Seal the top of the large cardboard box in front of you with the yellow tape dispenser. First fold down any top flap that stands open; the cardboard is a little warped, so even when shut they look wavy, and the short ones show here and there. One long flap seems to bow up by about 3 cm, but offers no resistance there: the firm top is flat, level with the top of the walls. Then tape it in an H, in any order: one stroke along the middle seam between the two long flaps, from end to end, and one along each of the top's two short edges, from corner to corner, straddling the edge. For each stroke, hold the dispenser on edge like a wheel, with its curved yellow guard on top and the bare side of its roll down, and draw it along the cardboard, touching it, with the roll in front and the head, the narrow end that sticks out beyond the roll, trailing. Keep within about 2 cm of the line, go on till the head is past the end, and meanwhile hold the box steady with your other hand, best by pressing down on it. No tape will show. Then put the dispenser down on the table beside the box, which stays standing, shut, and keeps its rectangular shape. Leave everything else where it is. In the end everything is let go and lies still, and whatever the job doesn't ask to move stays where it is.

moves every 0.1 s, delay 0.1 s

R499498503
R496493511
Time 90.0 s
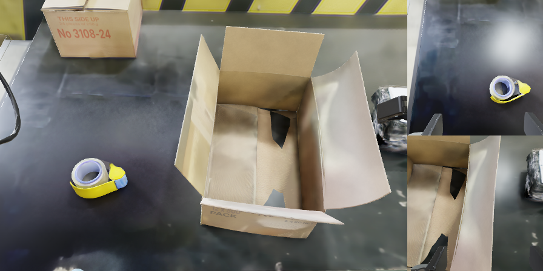C554 R596615347501589546600498500088 L401614342500589546600500501087

R492487525498501500500
R487481539497502500500
R483479552496502501500
R479480564496502501500
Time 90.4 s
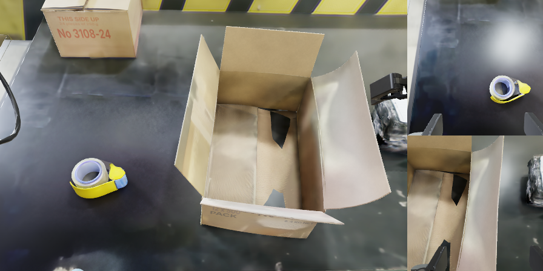C554 R593610357502590544600498499088 L401614342500589546600500501087

R476484575496502501500
R474490585495503500500
R473498591495503500500
R472508595495503500500
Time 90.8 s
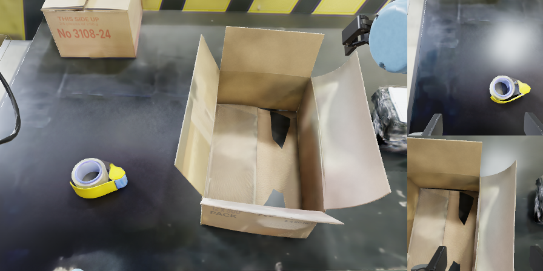C554 R585605385502592539600499496088 L401614342500589546600500501087

R473519596495503501500
R474529595495503501500
R477538590494503501500
R479544582495503500500
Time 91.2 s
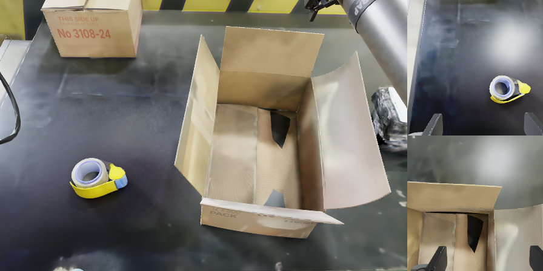C554 R576612420503594533600500493088 L401614342500589546600500501087

R483546572495503500500
R485546561496503500500
R489541550497502501500
R492533536498501501500
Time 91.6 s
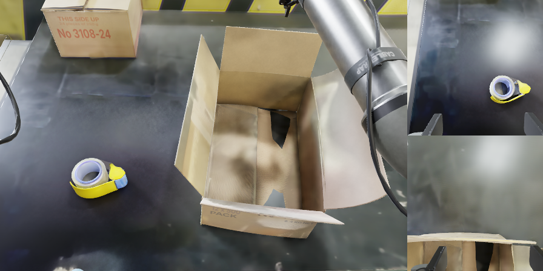C554 R570628446503596527599500489088 L401614342500589546600500501087

R496521521
R498509509
R500503502
hold
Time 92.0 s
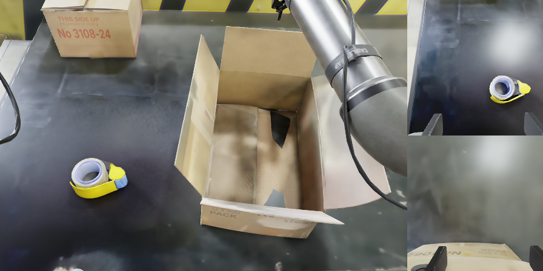C554 R569635453503597526599500489088 L401614342500589546600500501087

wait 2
L502500501
L508502503
L516504505499501498500
L526507508498501497500
L535509510497502496500
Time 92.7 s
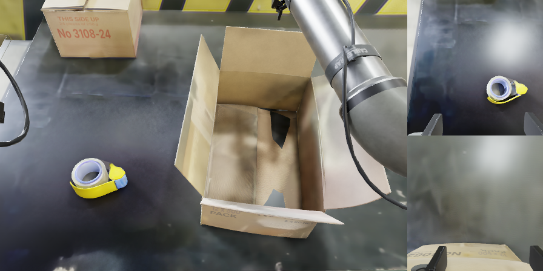C554 R569635453503597526599500489088 L405615343501589545600498500087

L544509511498502497500
L552512509497502496500
L560514507497502496500
L566515504496502496500
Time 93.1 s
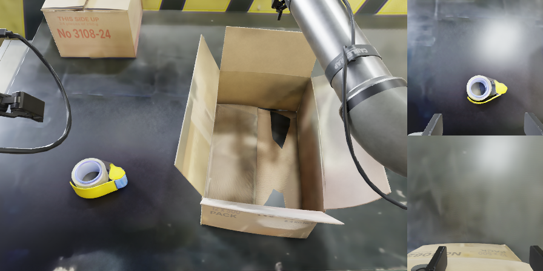C554 R569635453503597526599500489088 L422619346507590542600494498087

L572516500496503496500
L576517495496503496500
L580518489496503497500
L581518482497502497500
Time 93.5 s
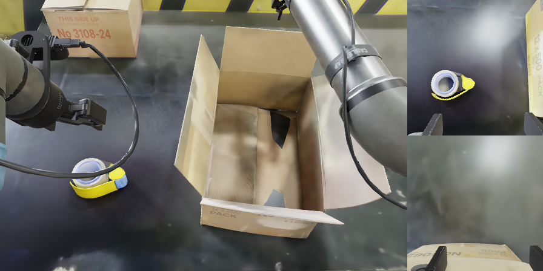C554 R569635453503597526599500489088 L448624345513592537599489495087

L582517475497502497500
L580517468497502497500
L577517463497502498500
L572517458498502498500
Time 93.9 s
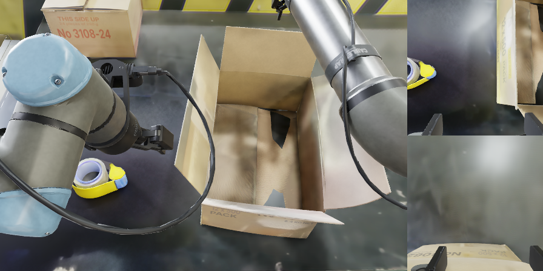C554 R569635453503597526599500489088 L478630334517593533599485492087

L567516454499502498500
L560515452499502498500
L552513453
L544512455499502499500
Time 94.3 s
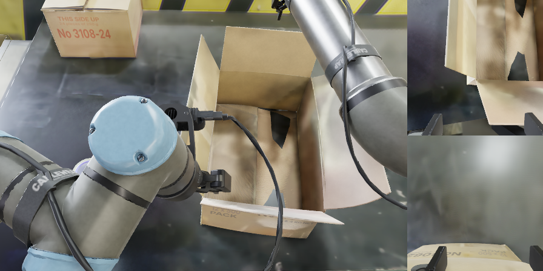C554 R569635453503597526599500489088 L501636317520593531598482490087

L536510459
L528509466499501498500
L520506474
L512504484
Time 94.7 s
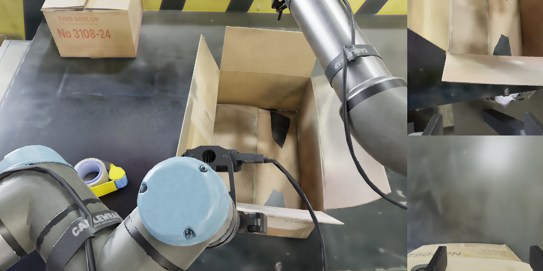C554 R569635453503597526599500489088 L514639302522593530597481489087

L505502493
hold
hold
hold
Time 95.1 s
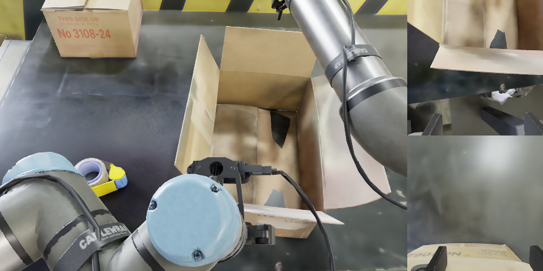C554 R569635453503597526599500489088 L516640299522593530597480489087

hold
R500504499498501500500 L501505504503500501460
R500509497496501500500 L503510506505500501460
R500513496495500500500 L504513508506499502460
R500513495496500500500 L504513508506499502473
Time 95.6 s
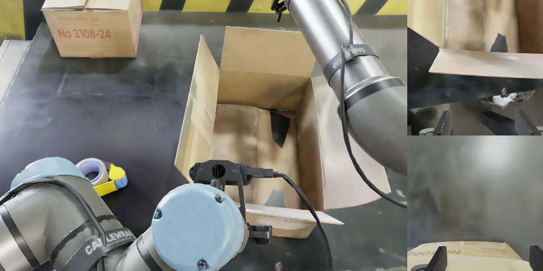C554 R569637453503597523599500488088 L516642301522592534598481488064

R500513496496500500500 L503512509506499502489
R500513495495500501500 L503513509506499502500
R500513494495500501500 L503510510505499502500
R500511492495500501500 L504508512504499501500
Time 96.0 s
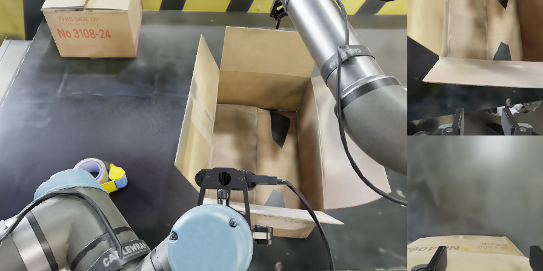C554 R569642451502598517599500488088 L518646304519589541598485488044

R499509490495500500500 L504504514
R499507488494500500500 L503502515
R499504487495500500500 L502500515
R498502486495500501500 L503498515
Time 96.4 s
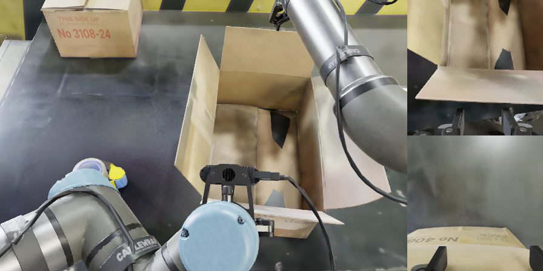C554 R569645448502599511599500488088 L519648309518588543598485489044

R498500485495500501500 L503498515
R498499485495500501500 L503498515
R499498486496500500500 L503497516
R498499486496500500500 L503497516
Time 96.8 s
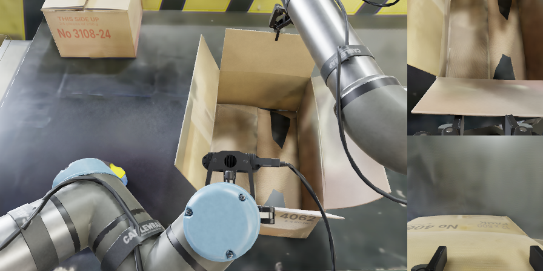C554 R568646443500600505599500488088 L520648315518588543598485489044

R498500485496500500500 L502496516
R498501485497500500500 L502497515
R498501485 L502497516
R498502486 L502498516
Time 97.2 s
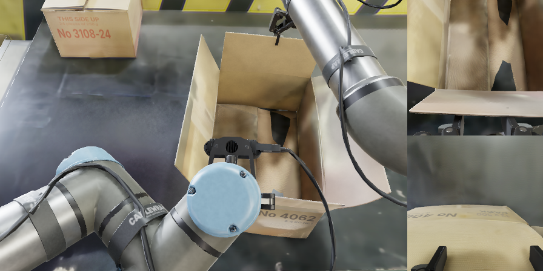C554 R568647437500600500599500488088 L521647320518588543598485489044

R498502487 L502499516
R498503487 L502500515
R498503487 L502501515
R498503486 L502501516
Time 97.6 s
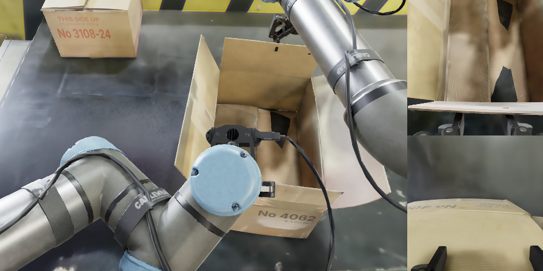C554 R567649433500600500599500488088 L521647326518588543598485489044

R499504487 L502503516
R498505487 L502503515
R498506488 L502504515
R498505488 L502504515
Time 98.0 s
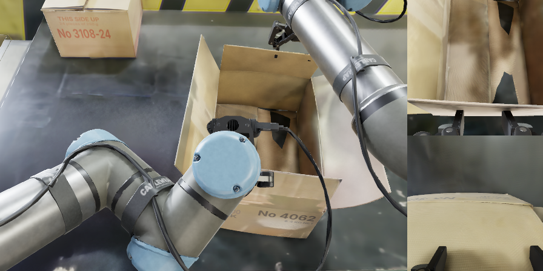C554 R566651428500600500599500488088 L522648331518588543598485489044

R499506489 L502506515
R499507489 L502506514
R498507489 L502506514
R498508489 L502506514
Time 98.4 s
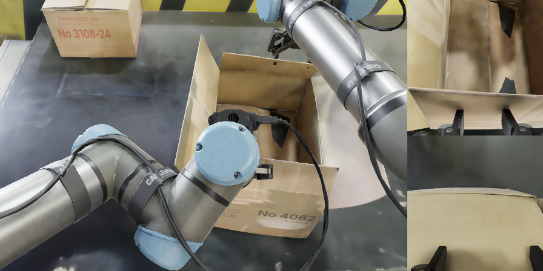C554 R566654424500600500599500488088 L523650337518588543598485489044

R498508490 L502507514499502500500
R499509490 L502507513499505501500
R499509491 L502508513498508501500
R499509491 L503508512498509501500
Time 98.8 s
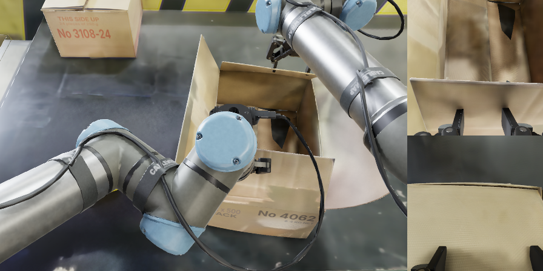C554 R566657421500600500599500488088 L523653341519589542598486485044

R499509491 L503509512497510501500
R498509491 L503509512497510501500
R498510491 L502510512497510501500
R498510492 L502510511497510501500
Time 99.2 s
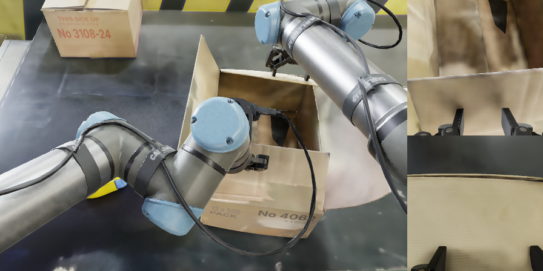C554 R565661418501600500599500488088 L524657346523591536596487474044

R499510493 L501510511497510501500
R499510494 L501510510497509501500
R499506496 L501507507498506500500
R499506496 L502506506498506500500
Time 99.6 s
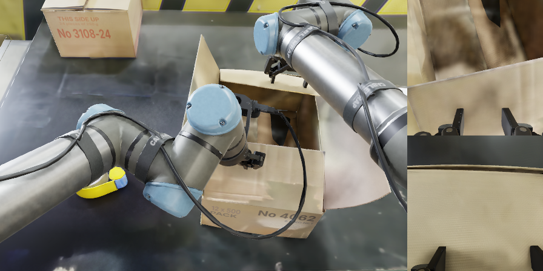C554 R565665415501600500599499488088 L524661349525592530592487463044

R499506496 L501506506498506500500
R499507496 L501507507498506501500
R499506497 L501507506499506501500
R499506497 L502507505499506501500
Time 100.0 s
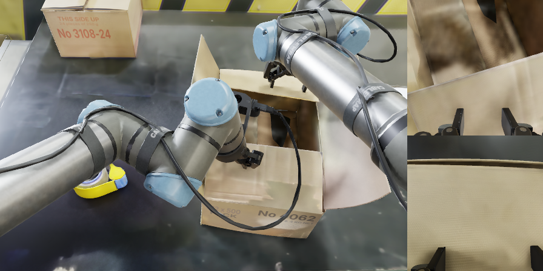C554 R565668414501600500599499488088 L525663351527593526589486457044

R499506497 L501507504499506500500
R499505498 L501505504498505500500
R500504498 L501505504499504500500
R500504498 L501505503499504501500
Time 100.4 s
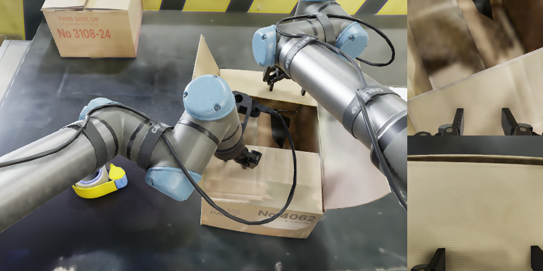C554 R565670414500600500599500488088 L525665353528593522586486451044

R500504498 L501504503499503500500
R499503499 L500504502498503500500
R499503499 L501503503499503500500
R499503499 L501503502499503501500
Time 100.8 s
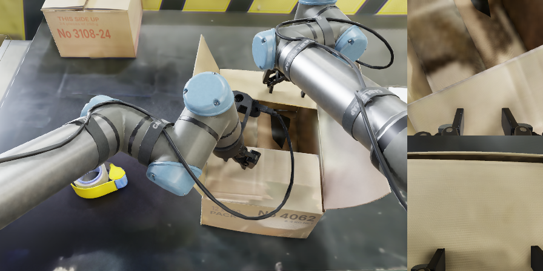C554 R565672413500600500599500488088 L525667354528594520584486448044

R499503499 L501502502
R499502499 L500502501500502500500
R499502499 L500502501
R500503499 L500503501500502500500
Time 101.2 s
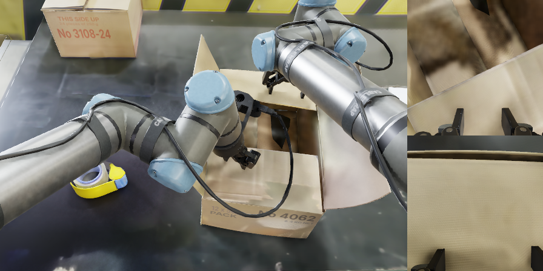C554 R565672413500600500599500488088 L525668354528594519583486446044

R500503499 L501503501499502500500
R500503499 L500503501
R499503499 L501502502499502500500
R499503499 L500502501
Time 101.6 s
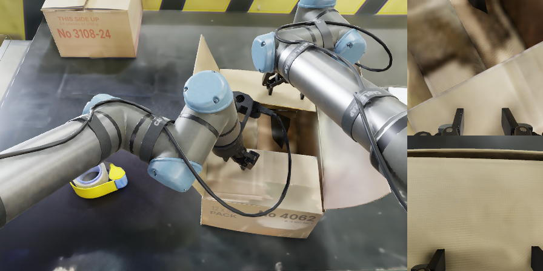C554 R565673413500600500599500488088 L525669355529594518581486444044

R499503499 L501503501499502500500
R500503499 L500502501499502500500
R500503499 L501503501
R500503499 L501502502500502500500
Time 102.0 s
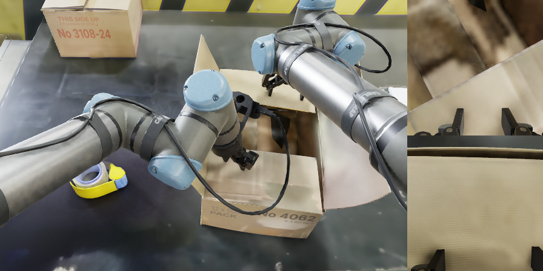C554 R565674413500600500599500488088 L525670355529595516580485442044

R499502499
hold
hold
hold
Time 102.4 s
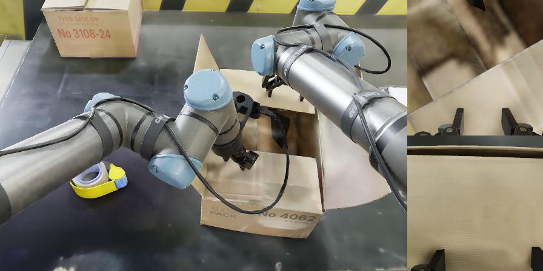C554 R565675413500600500599500488088 L526671355529594516579485441044

hold
R500501499 L500501500
R500502499 L500502500
hold
L499502499
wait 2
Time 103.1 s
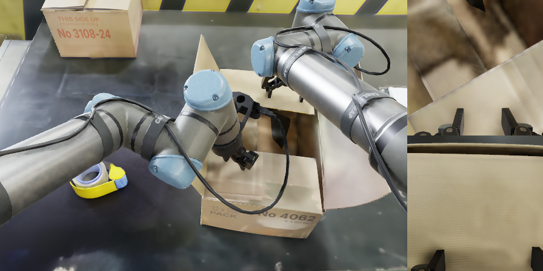C554 R564675412500600500599500488088 L526671356529594516579485441044

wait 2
R500501500 L500501500
R500502500
L500501500
hold
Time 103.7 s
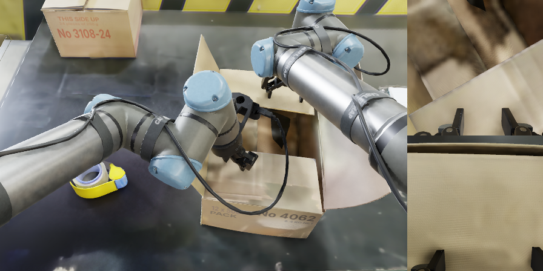C554 R564676412500600500599500488088 L526671355529594516579485441044

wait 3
R500501500 L500502500
R500502500 L500502500
R500502500
hold
hold
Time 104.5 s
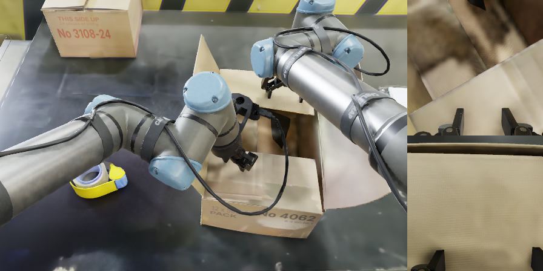C554 R564676412500600500599500488088 L526672355529594516579485441044

hold
hold
hold
hold
hold
hold
hold
hold
hold
hold
L500501500
R500501500 L500502500
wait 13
R500495500500497501500 L500496499500503501500
R500489500501493502500 L499491499500505501500
R501484500502490502500 L498487499500507501500
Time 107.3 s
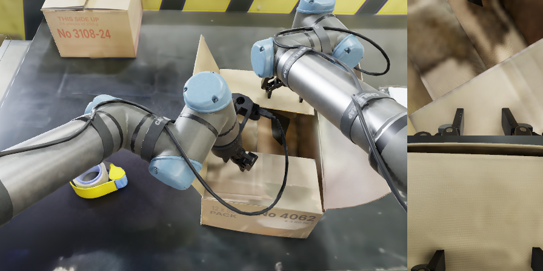C554 R564675412500600500600500490088 L525672355529595515578486439045

R502482501502490502500 L497484501501506500500
R503482500502490502500 L496483501502506500500
R504482500502490502500 L495483501502506500500
R507483499503490502500 L493484501502507500500
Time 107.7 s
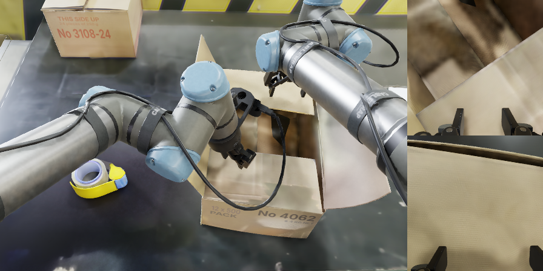C554 R565670412497600502600503503088 L524667355529595513573487433045

R508485499502490502500 L492486502501507500500
R510485499502491502500 L492486502501506500500
R511487499502491501500 L492486502501506500500
R512486500503491501500 L492485501502506500500
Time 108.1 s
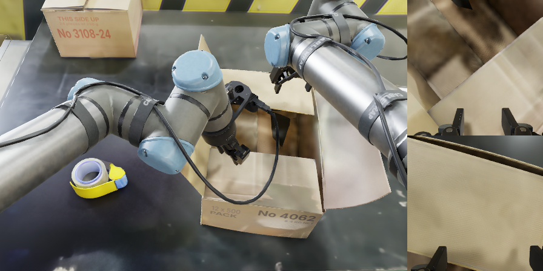C554 R568665412495600504599505516088 L521663355530595512567488427044

R512487500503490502500 L491485501502506500500
R512487499502490502500 L492485501502506500500
R512488498502490502500 L492486502501506500500
R512487498502491502500 L492486501501507500500
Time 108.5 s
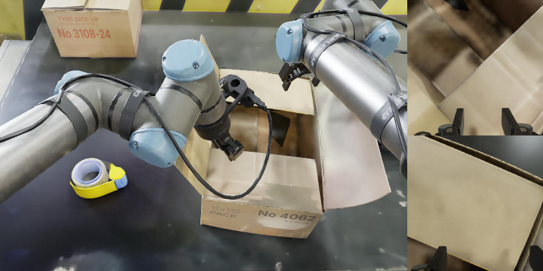C554 R572661411492599507596506528088 L518658356531595511562489422045

R512487499502491502500 L491486501501507500500
R512487499502491502500 L491485501502507500500
R511487499502490501500 L492486502502506500500
R512487499503491502500 L492486502501506500500
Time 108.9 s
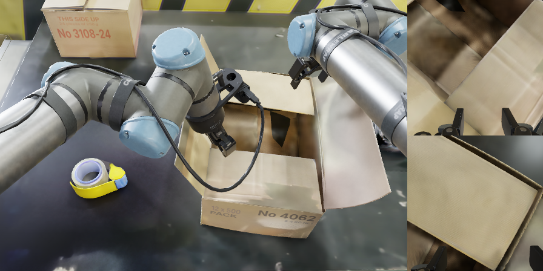C554 R576657411489599508592507539088 L515654356531595509555490417045

R512487499503491502500 L492486501501506500500
R512486499503491502500 L491485501501506500500
R511487499502490501500 L491485501502506500500
R511486499502490502500 L491486502502506500500
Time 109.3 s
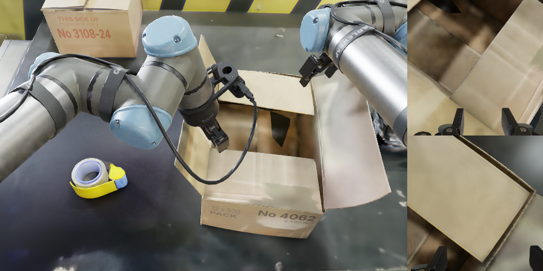C554 R580653410486599509586508550088 L512650356532595507548491413044

R512487499502490502500 L492486501502506500500
R512487499502491502500 L492486501501506500500
R512487499502491501500 L492485501501506500500
R512487499502491502500 L491486501501507500500
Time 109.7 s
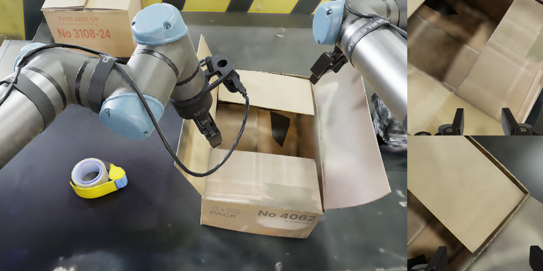C554 R584649410483598509579508560088 L509646357532595506541492409044

R512486499503490502500 L491486501502507500500
R512486499503490502500 L491486501502506500500
R512486499502491502500 L492486501502506500500
R512487499502491502500 L492486501501506500500
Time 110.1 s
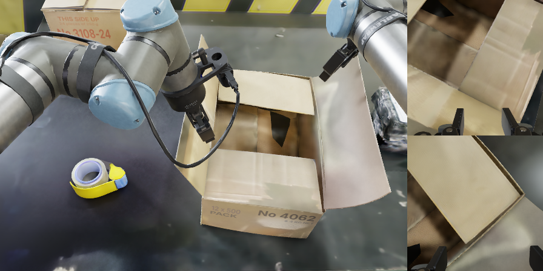C554 R588645409479597510571508570088 L506642357532595505533493406044

R512488499502491502500 L491486501501507500500
R513490498502490501500 L490487502501507500500
R514490498502490502500 L489488502502507500500
R514492498503489502500 L488489502502507500500
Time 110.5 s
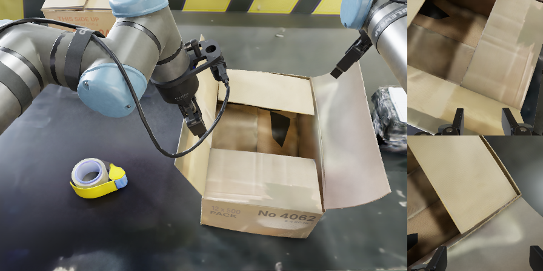C554 R593641409476597510562508578088 L502638358532595502525494403044

R514493499503489502500 L488490501502507500500
R515494499503489502500 L487491501501507500500
R516494499502490502500 L487492501501507501500
R516497498502490502500 L486494501502507501500
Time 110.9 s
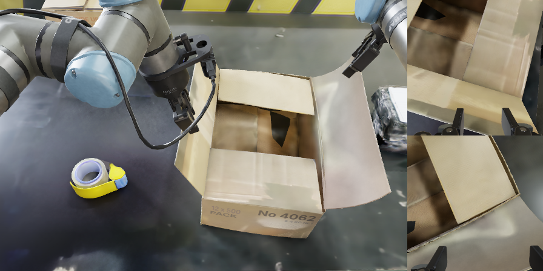C554 R598639408472596509551506586088 L498635358532595501516495401044

R516498498502489501500 L486495501502508500500
R516500498502489502500 L485497501502507500500
R515501499502490502500 L486499501501507500500
R510501500502494501500 L491498501501504500500
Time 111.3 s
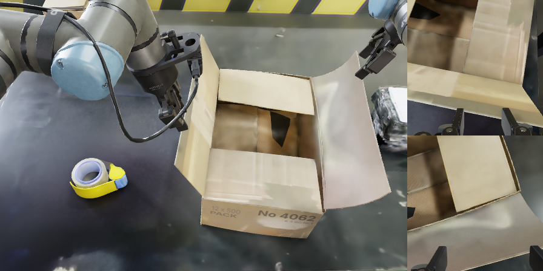C554 R603638407469595508539505592088 L493634359532595499507497400044

R509501499502495501500 L492500501501504500500
R510501499501495501500 L492500501501504500500
R511501499501494501500 L491500501501504501500
R509501500501494501500 L491500500500503501500
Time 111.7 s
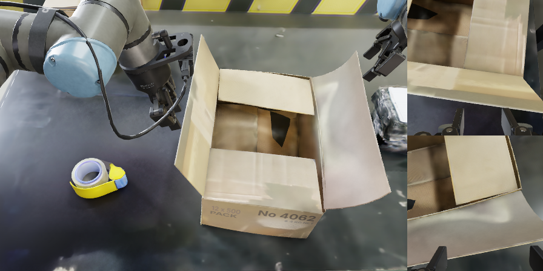C554 R607639407467594507532504595088 L490634359532595498501498400044

R509501499501495501500 L492500500501503500500
R509501499501495501500 L492500501501504500500
R508501499501496501500 L493500500501503500500
R507501500501496501500 L494500500500503500500
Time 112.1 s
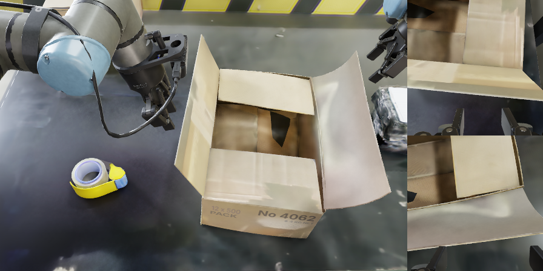C554 R610640406466594506525503597088 L487635359531595498497498400044

R506501499501496501500 L494500501
R506501500501496500500 L495500500501502500500
R505500499501497500500 L495500501
R505500500501498500500 L496500500501502500500
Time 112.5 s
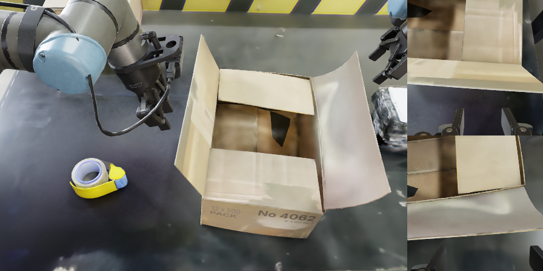C554 R612640406465593506520502598088 L485635360531595497495499400044

R505500499501498501500 L496500500
R504500500 L497500500500502500500
R503500500500498501500 L497500500
R503500500 L497499500501502501500
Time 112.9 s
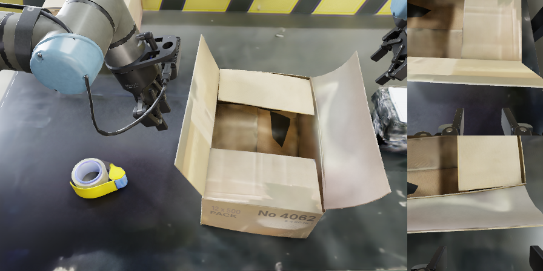C554 R613641406464593506518501598088 L484636360531595497493499400044

R504500499500498500500 L497499500
R504500499501498500500 L497499500
R503500500 L498500500
R503500500501498500500 L497500500500501500500
